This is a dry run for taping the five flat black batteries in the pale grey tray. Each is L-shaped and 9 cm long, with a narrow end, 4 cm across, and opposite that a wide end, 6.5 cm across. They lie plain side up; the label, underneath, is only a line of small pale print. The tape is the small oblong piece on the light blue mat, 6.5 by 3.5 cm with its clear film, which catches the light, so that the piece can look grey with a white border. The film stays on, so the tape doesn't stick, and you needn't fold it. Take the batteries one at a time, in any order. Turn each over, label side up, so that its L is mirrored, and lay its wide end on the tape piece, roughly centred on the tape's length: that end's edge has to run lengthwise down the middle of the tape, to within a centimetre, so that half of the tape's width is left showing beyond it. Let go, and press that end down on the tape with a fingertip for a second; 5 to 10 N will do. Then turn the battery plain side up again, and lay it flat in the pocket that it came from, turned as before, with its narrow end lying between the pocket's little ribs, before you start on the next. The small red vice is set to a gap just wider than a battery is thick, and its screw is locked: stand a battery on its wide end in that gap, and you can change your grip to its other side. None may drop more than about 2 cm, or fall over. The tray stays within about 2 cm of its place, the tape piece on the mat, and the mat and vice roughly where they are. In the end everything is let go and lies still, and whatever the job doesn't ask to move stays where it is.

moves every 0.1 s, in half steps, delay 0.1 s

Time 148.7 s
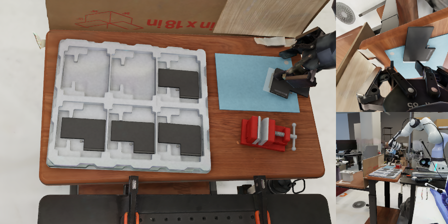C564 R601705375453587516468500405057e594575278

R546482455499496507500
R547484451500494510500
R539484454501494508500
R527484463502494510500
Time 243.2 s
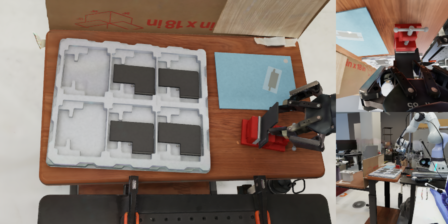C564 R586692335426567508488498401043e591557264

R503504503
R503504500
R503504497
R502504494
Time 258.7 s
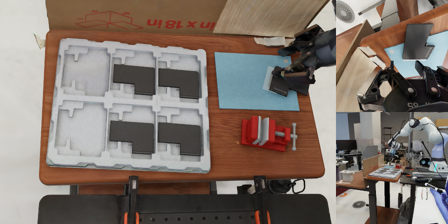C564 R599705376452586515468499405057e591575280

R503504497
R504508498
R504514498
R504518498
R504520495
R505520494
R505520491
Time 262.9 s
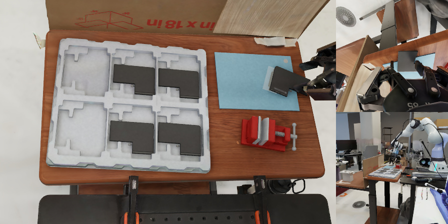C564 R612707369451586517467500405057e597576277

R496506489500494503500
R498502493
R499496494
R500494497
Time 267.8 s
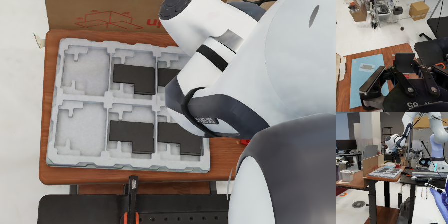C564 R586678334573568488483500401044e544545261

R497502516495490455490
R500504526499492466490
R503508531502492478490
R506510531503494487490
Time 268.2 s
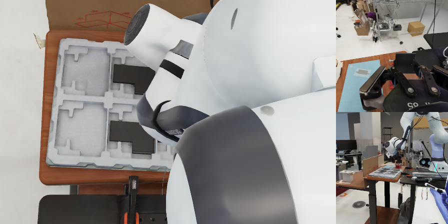C564 R585678332584553486485498401044e537550265

R506512528503494490490
R506516525503494493490
R505518522503494493490
R504520524503494493490
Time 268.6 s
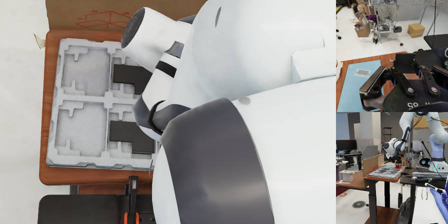C564 R586680333585551486485498401044e536552268

R504520524505494494490
R501522524505494494490
R501518524504492495490
R500514526504492495490
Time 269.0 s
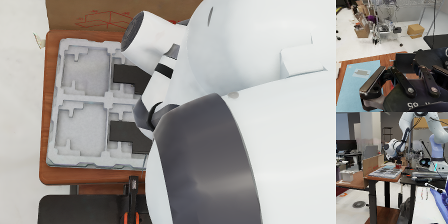C564 R586681332586550486484498401044e535553269

R500512526505492497490
R499510527505492497490
R498510524505492497490
R498510524505492497490
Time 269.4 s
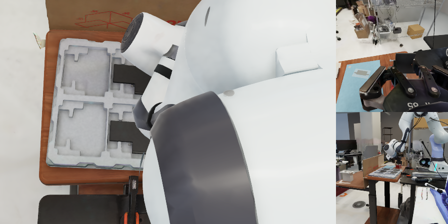C564 R586682333586549486485498401044e535553269

R499512520504494498490
R500510513
R501508508
R502504504
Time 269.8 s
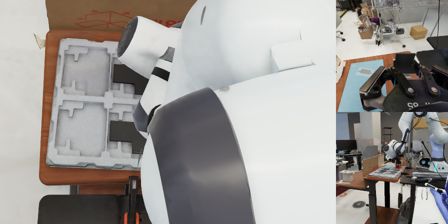C564 R586683335587548489488500401044e535554270

hold
hold
hold
hold
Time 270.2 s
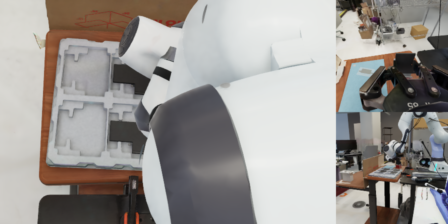C564 R586683336587548490488501401044e535555271

hold
R498498499
R498498499
R498498499
R498498499
R497500497
R497502497
R498508496
R498514496
R500522497
R501526496
R501530496
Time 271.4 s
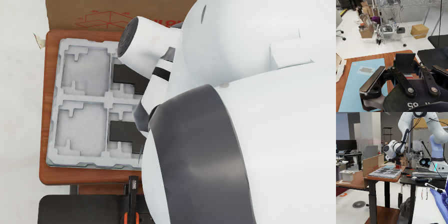C564 R586684336587549490488501401043e535555271

R503526497
R503526497
R503526500
R503522503
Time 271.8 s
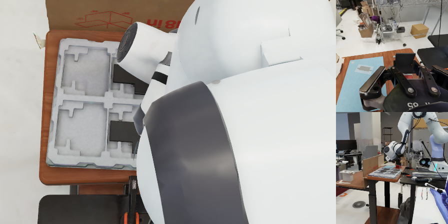C564 R586687335587549490488500401043e534556273

R503520503
R502516504
R502514504
R503512505
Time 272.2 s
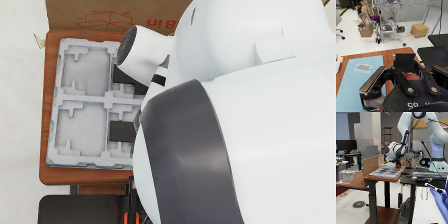C564 R585689335587549490488500401043e534557273

R503510505
R503508505
R503508505
R503508503
R503506503
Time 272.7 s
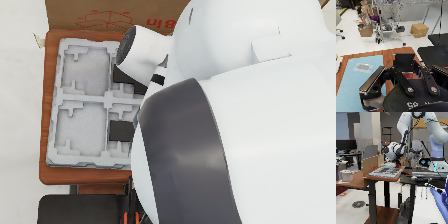C564 R586689335587549490488500401043e533558274

R502504501
hold
hold
hold
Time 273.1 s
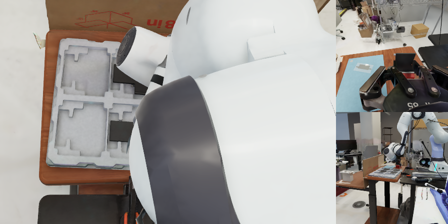C564 R586690336587548490488500401043e533559275

hold
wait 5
R501498498500500500535
R501498498500500500535
R501498498499500502535
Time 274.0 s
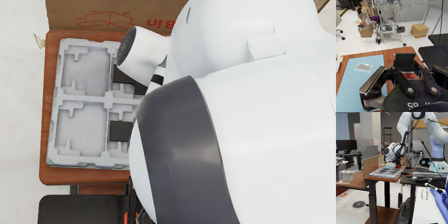C564 R586690336587548490488500401047e533559275

R498498499500500503527
R497498497502500517518
R496498499503500531510
R495496496505500545500
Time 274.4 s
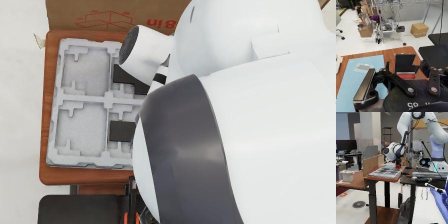C564 R586691336586550490488501401078e535558274

R499492489503498554500
R497492482501498560500
R492494478501498562500
R489496476501498562500
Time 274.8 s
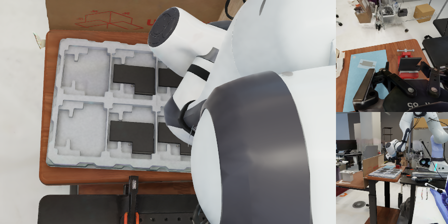C564 R588691338572569492488502401078e543552270

R486500479502498561500
R483502479502498561500
R484504482504496559500
R484504485505496561500
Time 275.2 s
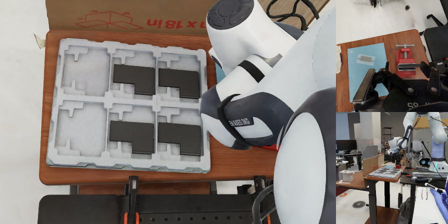C564 R588691337546589494486500401078e553546263

R484504487506496559500
R486502489506494559500
R488502490508494557500
R486502492508494557500
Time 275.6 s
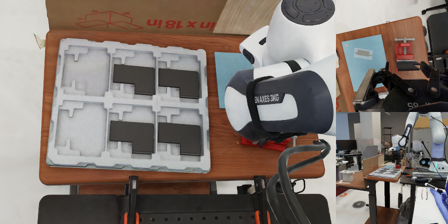C564 R588691336518598496486499401078e561544259

R488502493509494556500
R489502494510494554500
R490502497510494554500
R490502497507494555500
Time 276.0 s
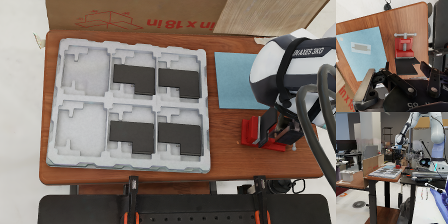C564 R588691336494600500486500401078e567543257

R488502503506494556500
R488506508506494559500
R487510513508494560500
R486516517508494560500
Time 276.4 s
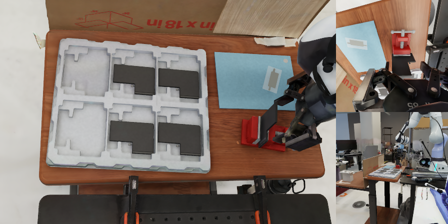C564 R588690333468595503487499401078e573544256

R487518520510494562500
R485520522510496562500
R487518523511496563500
R487518523512498553500
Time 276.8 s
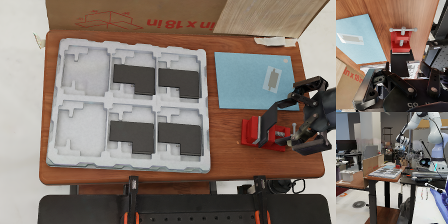C564 R588690333443582505488497401078e583549259

R487516526511498544500
R486512524509498530500
R483508525507498521500
R482504522507498513500
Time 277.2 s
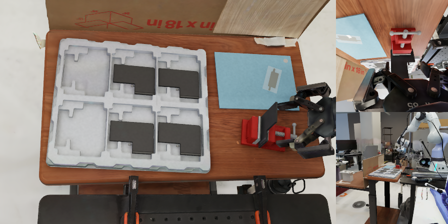C564 R588692333430571506488497401078e591556261

R482500519507498511500
R485500516507498508500
R486500514507498508500
R490504510505498507500
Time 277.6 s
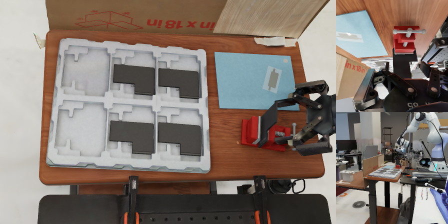C564 R587692335427568507489499401078e592557262

R492506507
R497506503
R499504502
hold
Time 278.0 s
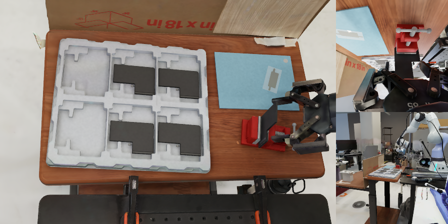C564 R586693336426567508490500401078e593558263

hold
hold
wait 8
R504498498498502499460
R504498498498502499460
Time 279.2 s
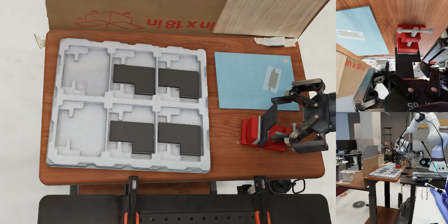C564 R586693336426566508490500401077e593558263

R504498498498502499460
R503498500498500499460
R501498498498500499460
R498498499498500499460
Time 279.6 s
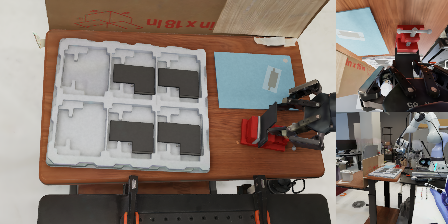C564 R587692336426567508490500401044e593558263

R498500499498500499460
R500500497497500500460
R501494498497502500460
R501490498
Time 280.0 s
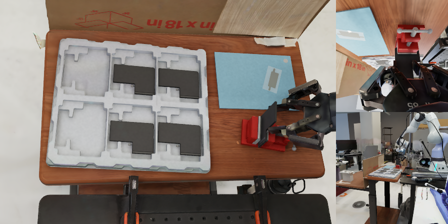C564 R586692336426567508489500401044e593558263

R501476498
R500464497
R498452496
R499444494
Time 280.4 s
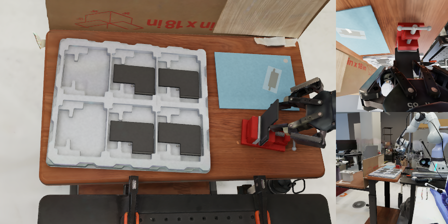C564 R587690337426567508489499401043e592557262

R496448492500498497490
R493456489501498493490
R477474487499498479490
R462488487496496466490
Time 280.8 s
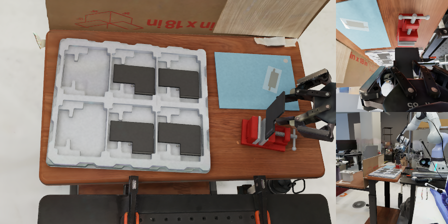C564 R587683337427568509489500401043e588553260

R437498486496496453490
R417502485494494447490
R434502483497494456490
R432500479498496460490
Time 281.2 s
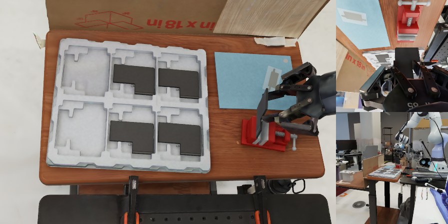C564 R578682337440580506490500401043e579546256

R437502480500498462490
R437504480498498460490
R425504481498496460490
R417502485500496459490
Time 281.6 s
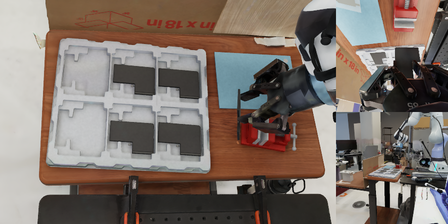C564 R566682336454588504491500400043e568541252

R416500489500496459490
R415500491500496459490
R414500492503496458490
R417500495501498460490
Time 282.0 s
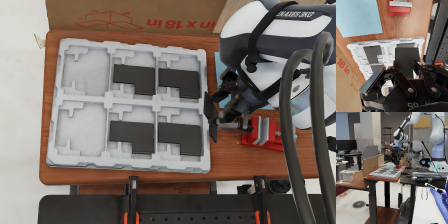C564 R552682334471596501493499400044e560539249

R416500496503498461490
R413500500504498463490
R413500502504496463490
R409504504506496464490
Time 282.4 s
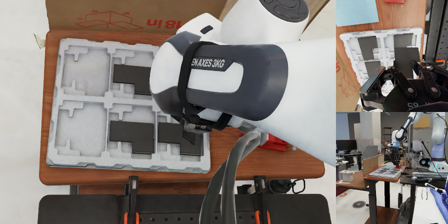C564 R539683332490599499494498400044e554538247

R407508507505496465490
R404510511503498467490
R402518514501498467490
R402526516498498468490
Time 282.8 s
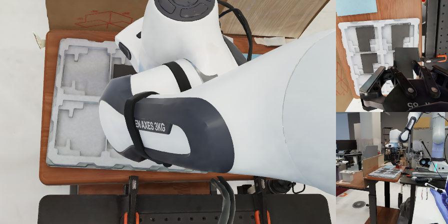C564 R524683329511599500495501400044e549539249

R401534521498496468490
R427532524499498476490
R427538524499498476490
R427544524498498473490
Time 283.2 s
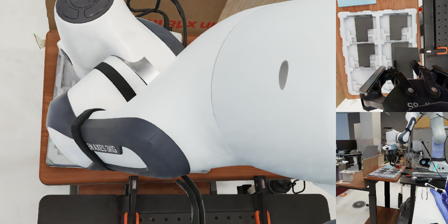C564 R513685328523597500496501400044e544542254

R420548523498496468490
R408558521497496462490
R410562523498496460490
R426560525499496466490
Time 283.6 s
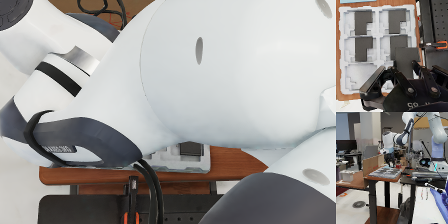C564 R502689327541591499497500400044e536549263

R441560529499496463490
R456556529497496462490
R468548531498498468490
R472548529499498469490
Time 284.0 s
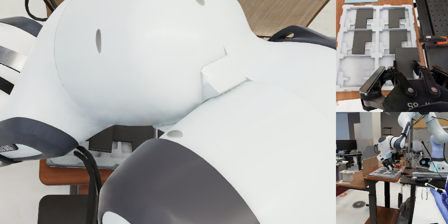C564 R495695327557582498498498400044e525558270

R482546526499496469490
R487538526500496474490
R488538524500496484490
R490536522502498491490
